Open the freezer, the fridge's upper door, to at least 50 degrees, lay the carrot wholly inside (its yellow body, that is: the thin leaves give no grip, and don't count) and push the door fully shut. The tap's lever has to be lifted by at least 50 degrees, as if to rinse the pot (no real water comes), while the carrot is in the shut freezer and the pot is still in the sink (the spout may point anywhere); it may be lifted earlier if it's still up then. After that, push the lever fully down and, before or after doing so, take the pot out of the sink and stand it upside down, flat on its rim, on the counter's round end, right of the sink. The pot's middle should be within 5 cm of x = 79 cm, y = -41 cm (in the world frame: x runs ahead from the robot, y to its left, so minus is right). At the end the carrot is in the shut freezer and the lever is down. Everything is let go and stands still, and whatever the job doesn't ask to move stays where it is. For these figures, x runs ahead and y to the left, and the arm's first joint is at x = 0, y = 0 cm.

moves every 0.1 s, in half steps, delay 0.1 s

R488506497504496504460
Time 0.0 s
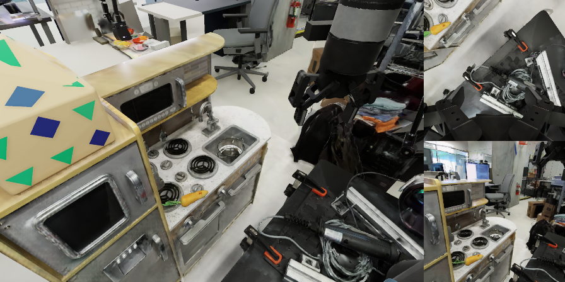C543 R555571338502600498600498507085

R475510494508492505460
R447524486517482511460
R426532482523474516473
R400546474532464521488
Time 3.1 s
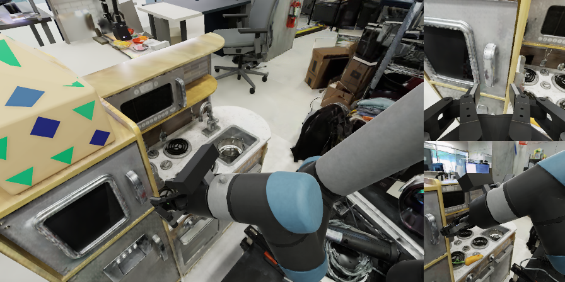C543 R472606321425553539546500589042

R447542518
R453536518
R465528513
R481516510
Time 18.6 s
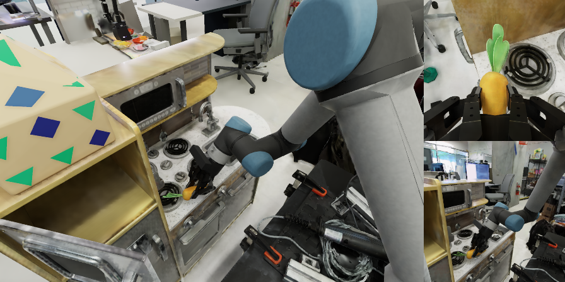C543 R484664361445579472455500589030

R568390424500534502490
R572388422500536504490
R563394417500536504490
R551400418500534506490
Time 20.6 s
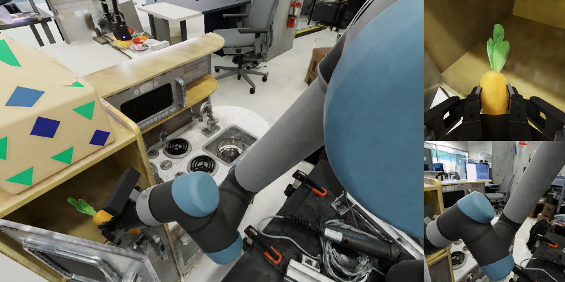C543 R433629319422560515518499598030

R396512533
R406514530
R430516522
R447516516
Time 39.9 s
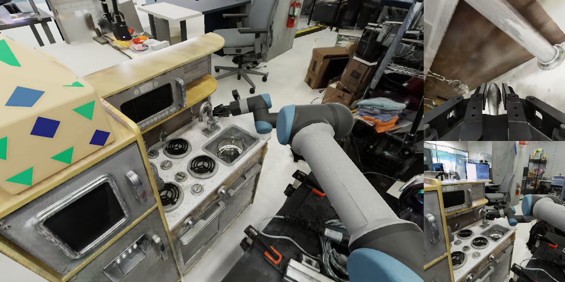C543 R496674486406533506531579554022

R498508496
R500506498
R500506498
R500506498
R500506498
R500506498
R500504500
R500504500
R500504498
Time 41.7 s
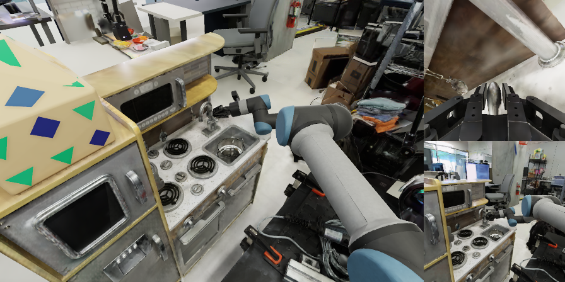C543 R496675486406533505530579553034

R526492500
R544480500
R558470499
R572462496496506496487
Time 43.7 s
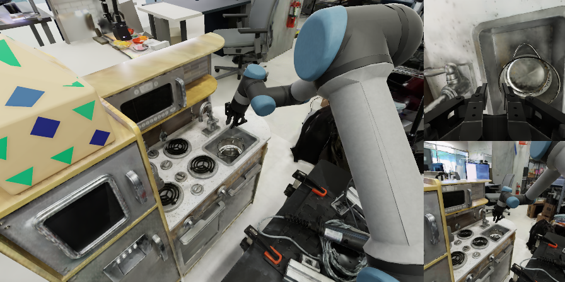C543 R521666454478597513558523422021

R483488459475550470500
R486488475484534479500
R488492481489524485500
R493494493496510494500
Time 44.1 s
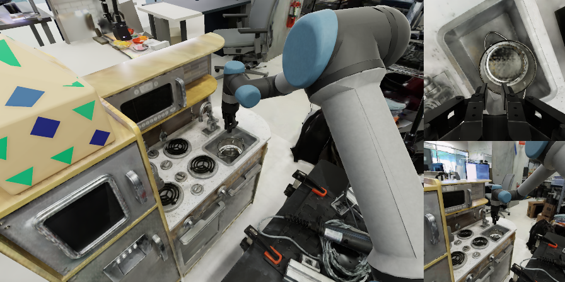C543 R519666446499600501535502406021

R494494498
R496496502
R496494502
R498496502
R498496502
R498496502
R498496502
R498496502
R498496502
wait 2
R500504506
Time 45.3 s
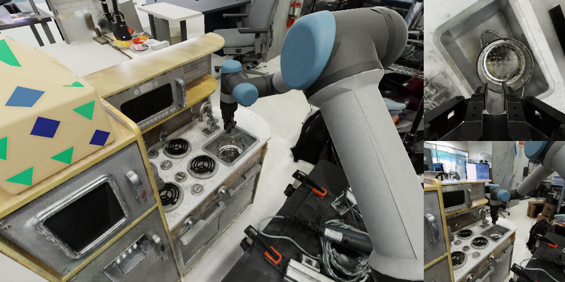C543 R518665446500600500532500405021

R501512510
R501530518
R502544524498502500500
R505562532498504500500
R505570536498506498500
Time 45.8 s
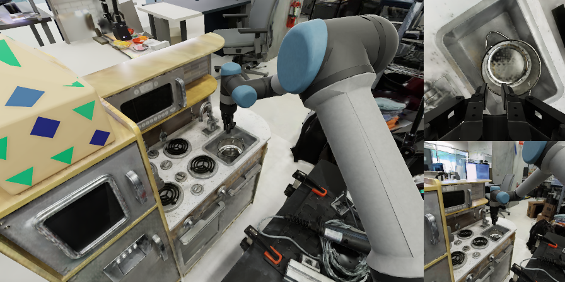C543 R518671450500600500531500405021

R505572532
R504566528498504498500
R505560516
R507554509
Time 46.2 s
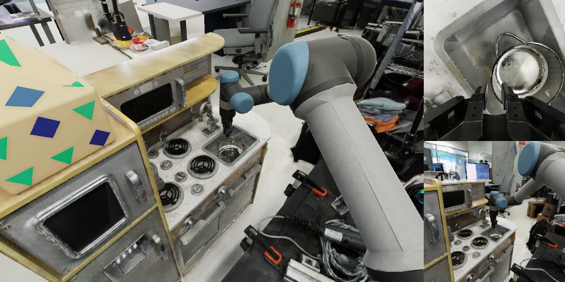C543 R518681455501600499529499404021

R506544502
R504538502
R504530500
R504524500
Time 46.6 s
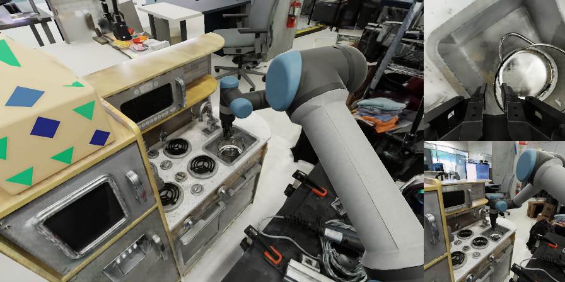C543 R518687456501600499528499404021

R504514498
R504510498
R504508498
R504510498
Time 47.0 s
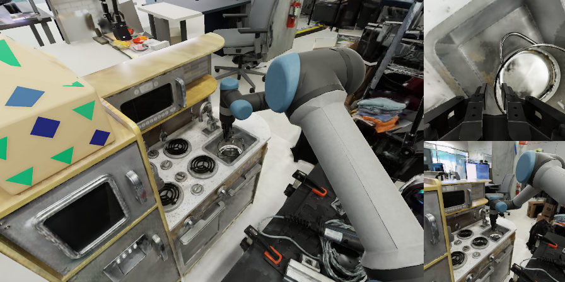C543 R519688456501600499528499404021

R504510498
R502506498
hold
hold
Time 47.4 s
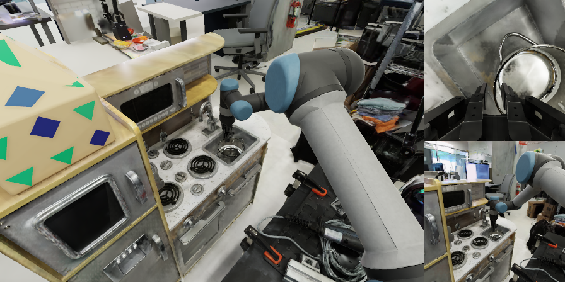C543 R519689456501600499528499404021

hold
R502502500498500500479
R502502500498500500479
R500502500500500500479
R498500500500500500493
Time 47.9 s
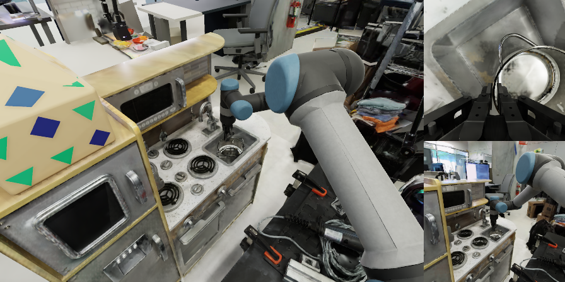C543 R519690456501600498528498404007

R500500498500500500493
R500500498500500500493
hold
hold
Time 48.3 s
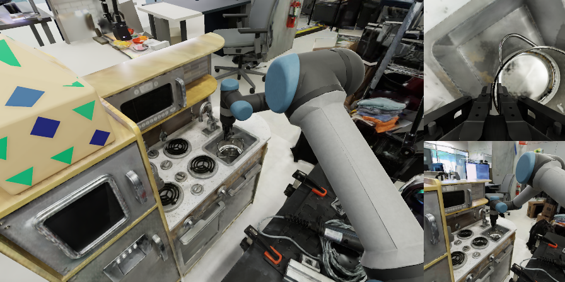C543 R519689456501600499528499404007

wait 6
R500490498
R500482498
R502458498
R500440500
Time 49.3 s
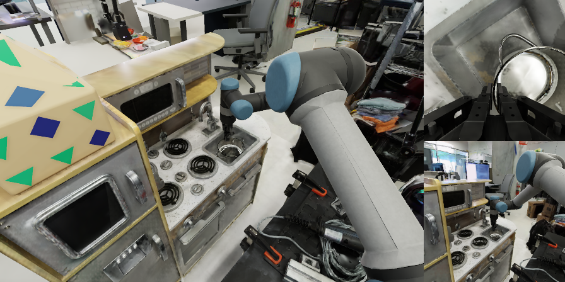C543 R519688456501600498528498404006

R509416507506498503494
R515408517514498505494
R533402533529494510494
R542404549537492513494
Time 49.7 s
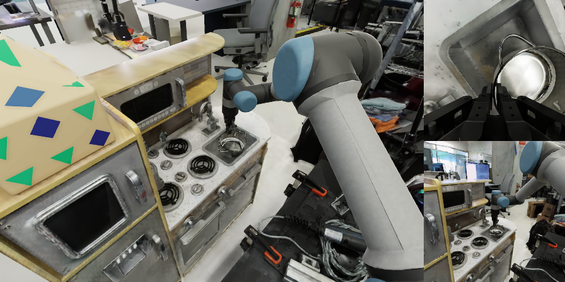C543 R521676457499600503529503404006

R553412564550490518494
R556422568556490519494
R554434570562492523494
R550442570564492525494
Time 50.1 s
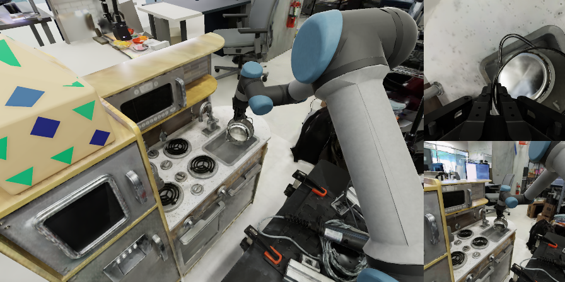C543 R531662467488594532533535412006

R546452568564494525494
R546462566562494525494
R543472561562496525494
R541480557562494527494
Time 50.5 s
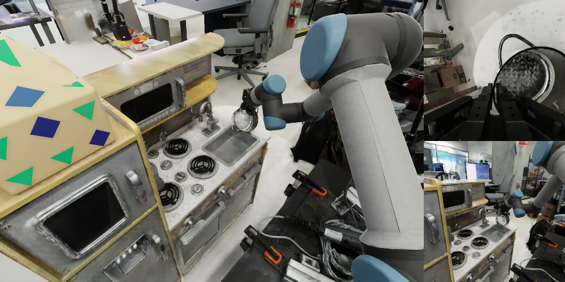C543 R540654480471567568526575439006

R538490551562494527494
R534494551560494527494
R532500546558496527494
R530500542558496527494
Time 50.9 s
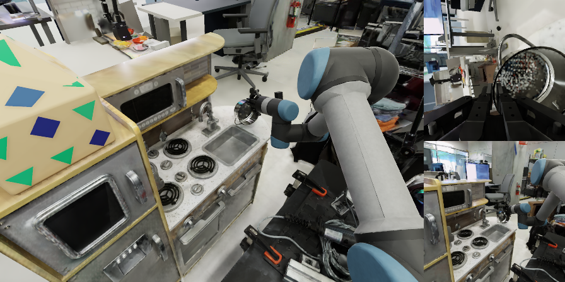C543 R546653489460530586513595473006

R527504530554496526494
R524506520550496524494
R520510500538498519494
R519510486529498514494
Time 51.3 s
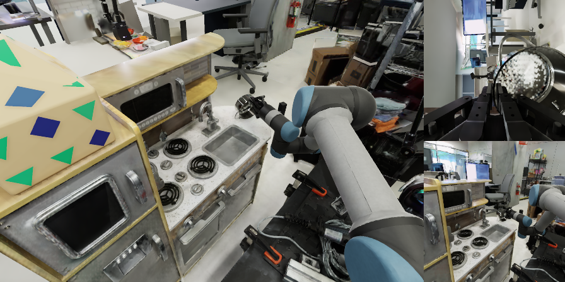C543 R550654493456499590499600501006

R518510472517500507494
R519510468510500505494
R519510464
R521514464
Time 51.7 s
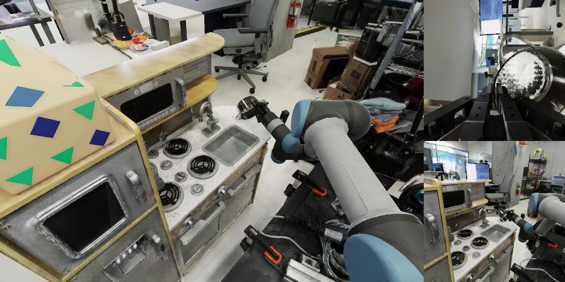C543 R553656487456487589494599512006

R521518462
R519520464
R517522468
R516524473
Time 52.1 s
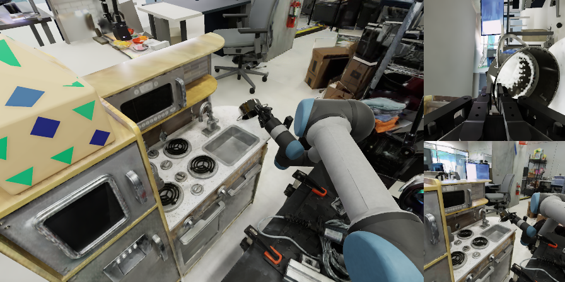C543 R557659481456486589494599512008

R514528477
R510528481
R507526487
R505522492
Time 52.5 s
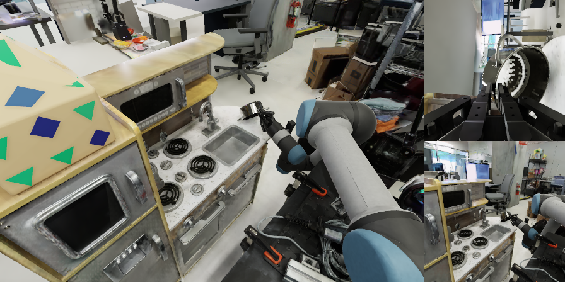C543 R558662477456485589494599513009

R504518496
R502512498
R500510500
R500510500
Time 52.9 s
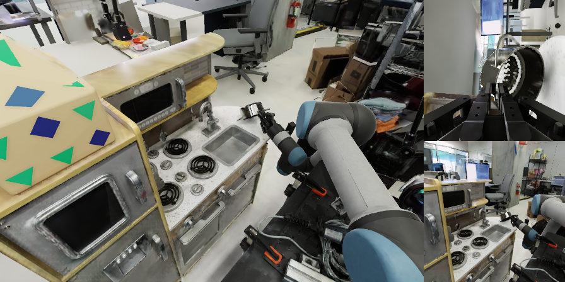C543 R559663477456486589494599513010

R500508500
R500508498
R500508500
R500506500
R500506500
R500506500
R500506500
R500506500
R500506500
R500506500
R500506500
R500506500
R500506500498500498540
R500506500498500498540
R500504500494500497540
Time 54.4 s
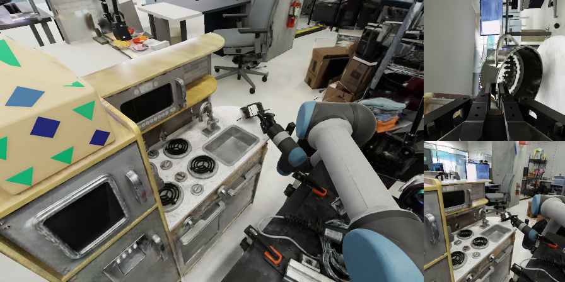C543 R559664477456487589494599512019

R500498502492500497540
R500494502487500493540
R500490504487500493540
R500488504485500491530
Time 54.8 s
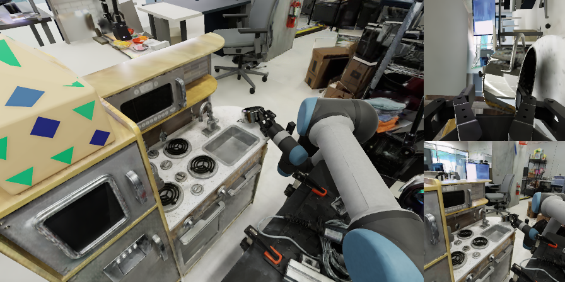C543 R559665477456494589497600505062

R500488506487500491517
R498488506485500491505
R499490508485500491500
R495494512479500488500
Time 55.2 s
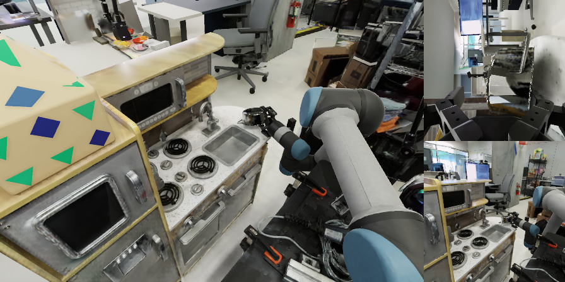C543 R559665477456506589502600495085

R493500517477498486500
R490506523473498484500
R488510525471500484500
R486510529473500484500
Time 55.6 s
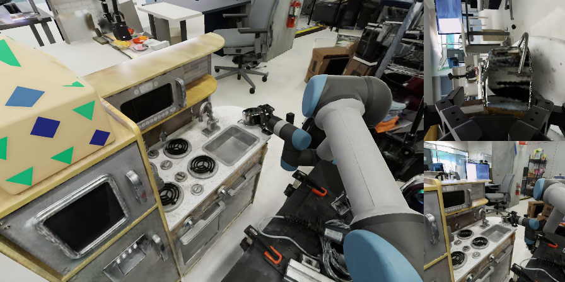C543 R557668480456524587510597478085

R484510529477500486500
R485510531483498489500
R483510534487500491500
R485508533489500493500
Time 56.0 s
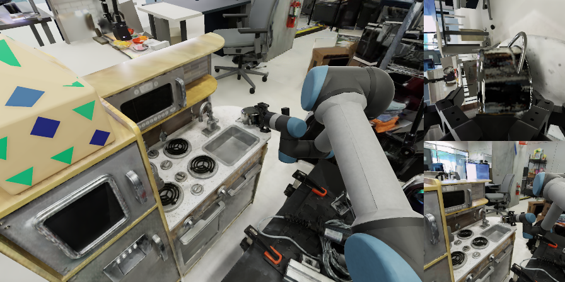C543 R555673485459542581518591462085

R485506533491500493500
R486504527492500495500
R488500525496500494500
R491500517
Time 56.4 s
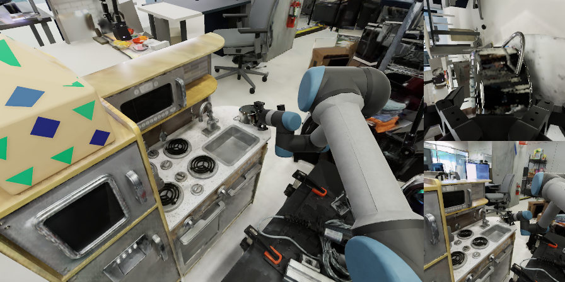C543 R553676489461549578521587456085

R495496514500498496500
R497494508
R496494504
R498490504
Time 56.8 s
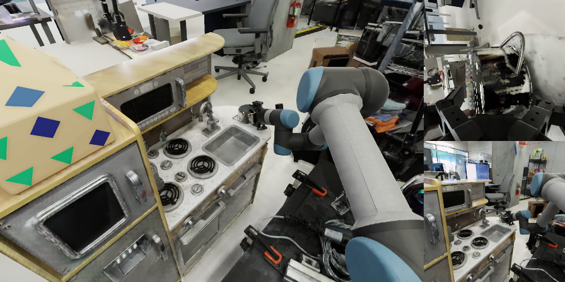C543 R552677491461551577523586455085

R498490504
R498492504
R498492502
R500494502
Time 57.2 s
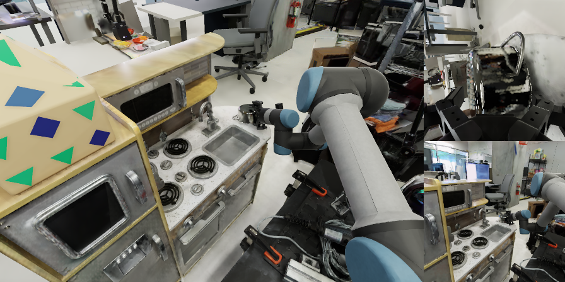C543 R552676491461550577523586455085

hold
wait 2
R502500498
R503500494
R507500485
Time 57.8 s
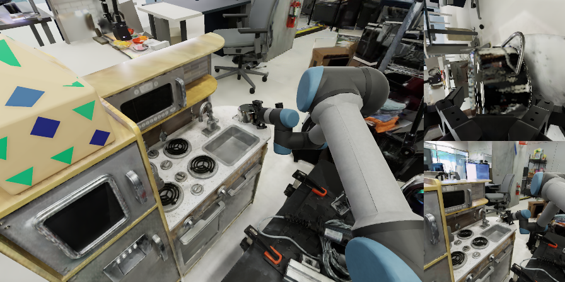C543 R552676491461550577523587456085

R510498479
R516498473
R518498470
R517494468496500500500
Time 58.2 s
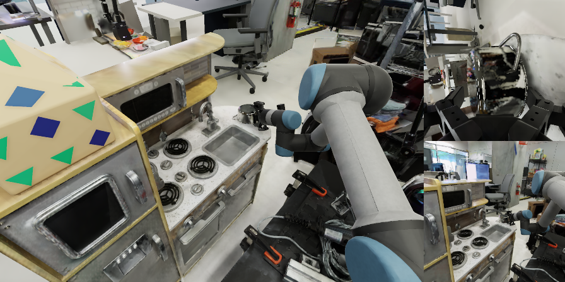C543 R554675487461550577523587456085

R517488468494500498500
R515472469488500495500
R516460471483500491500
R514450475479502490500
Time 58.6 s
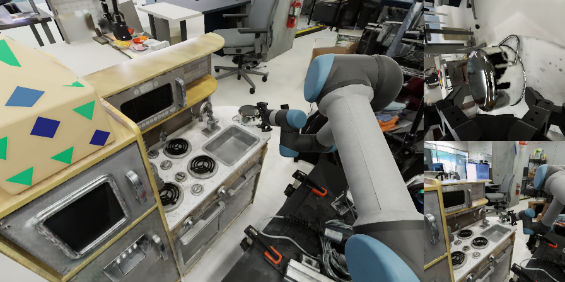C543 R556671481463556574525583450085

R512448479479502488500
R509462485483500491500
R505474488487500493500
R503490492494500498500
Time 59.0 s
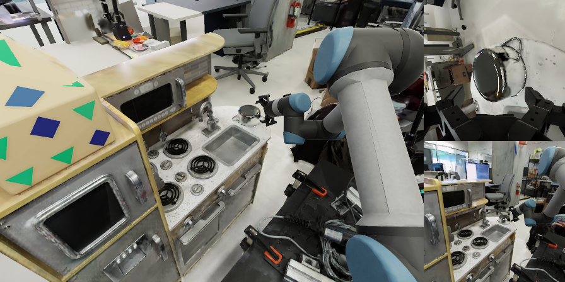C543 R558663478466566567530575441085

R502496494
hold
R500504498
R500504498
